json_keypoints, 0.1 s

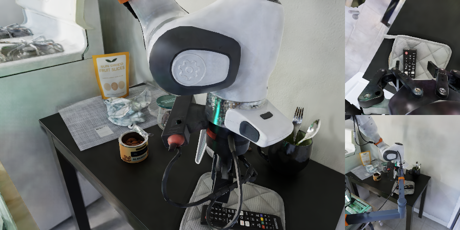R 390 -288 108, -4 0 -100, 83 56 -3, 70. Camera 94 -445 474, 61 59 -52, 71 -71 3
{"arm": {"points": [394.3, -287.9, 227.5, 352.7, -313.5, 109.0, 427.1, -263.1, 106.2]}}

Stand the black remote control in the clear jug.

{"arm": {"points": [392.3, -288.9, 228.6, 355.2, -314.3, 108.6, 429.2, -263.2, 108.6]}}
